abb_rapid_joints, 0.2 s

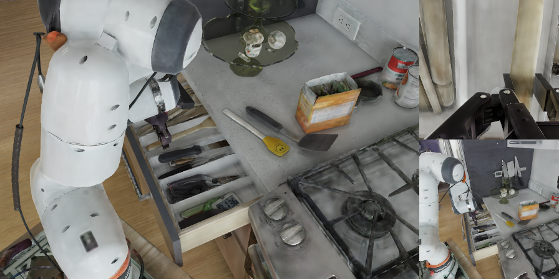R joints -17 18 42 -146 -44 156 -94, 387 219 -96, 6 -7 -100, -38 -92 4, 25. Camera -99 -367 762, 51 42 -75, 65 -76 1
MoveAbsJ [-17.1,18.0,42.3,-145.5,-43.5,155.6,-94.3], vmax, fine, tool0;
g_MoveTo 25.3;

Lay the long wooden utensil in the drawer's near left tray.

MoveAbsJ [-10.1,20.7,35.2,-144.4,-54.6,159.6,-83.2], vmax, fine, tool0;
g_MoveTo 0.0;
